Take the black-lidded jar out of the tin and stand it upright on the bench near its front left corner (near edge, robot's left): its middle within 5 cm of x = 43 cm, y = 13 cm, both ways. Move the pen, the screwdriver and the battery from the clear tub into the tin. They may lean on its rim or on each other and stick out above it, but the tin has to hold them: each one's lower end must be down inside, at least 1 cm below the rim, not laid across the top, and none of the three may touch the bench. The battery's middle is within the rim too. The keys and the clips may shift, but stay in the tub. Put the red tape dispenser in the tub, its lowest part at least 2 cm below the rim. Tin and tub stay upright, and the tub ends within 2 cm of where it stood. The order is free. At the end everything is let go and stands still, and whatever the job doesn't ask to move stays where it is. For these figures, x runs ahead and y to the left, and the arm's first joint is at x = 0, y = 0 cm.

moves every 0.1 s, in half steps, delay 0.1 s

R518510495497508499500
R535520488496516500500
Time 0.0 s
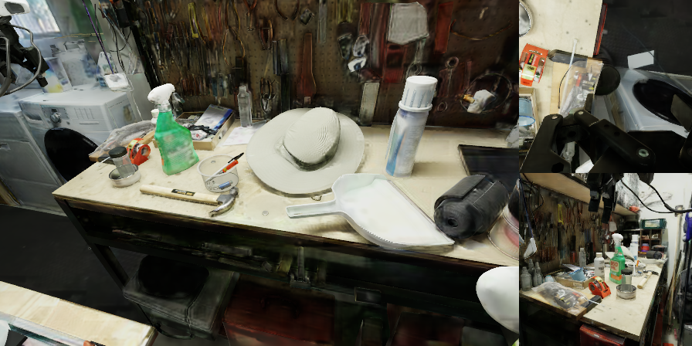C535 R335542430485596521402483508088e346467295

R572542477490536499500
R602562466487550498500
R628578456484562495500
R640586452482568496500
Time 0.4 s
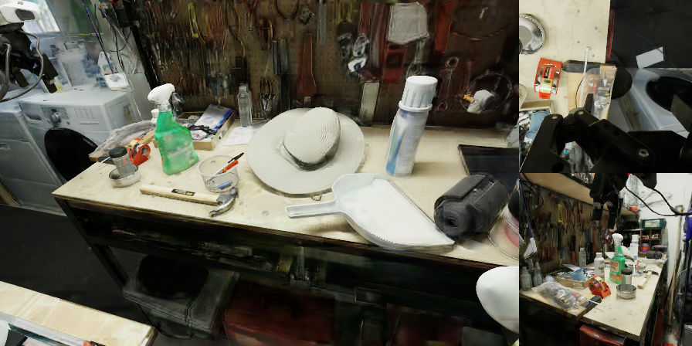C535 R344547427487597519405483525088e346467296

R643588450482572496500
R643588450484572495500
R643590453483572493500
R641594454483572493500
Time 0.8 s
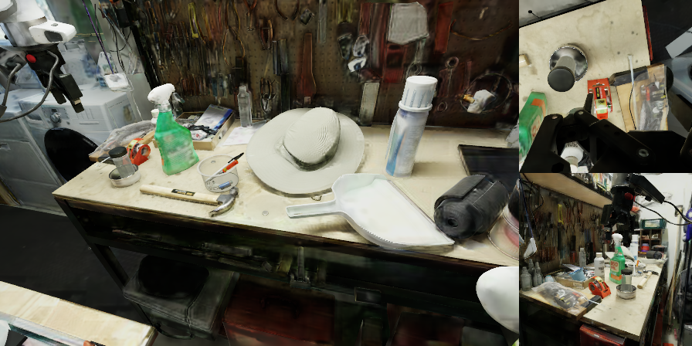C535 R365560420494599512419488558088e346467298

R621604460483572493500
R603612467484570495500
R568602479486558496500
R541588487488546495500
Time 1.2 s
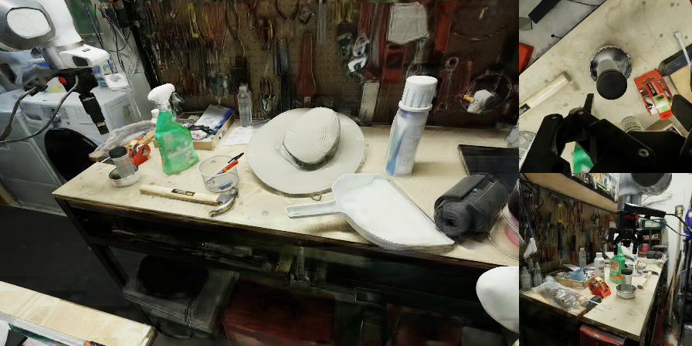C535 R383574414498600504444496583088e348467304

R520556494493530495500
R510528497495518496500
R506508499500508496500
R506498499500504496500
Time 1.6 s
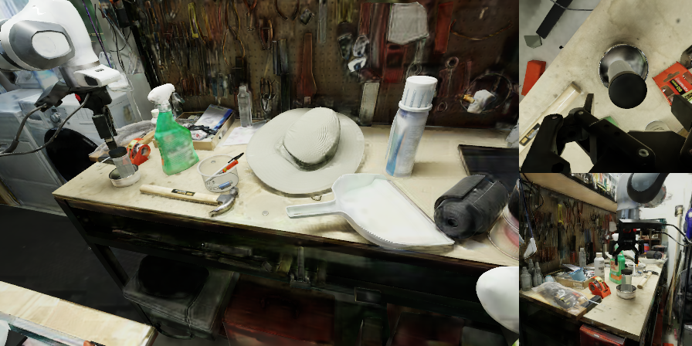C535 R386584413498600499457500590088e351467310

R506496499
R506496499
R506496499
R504496498
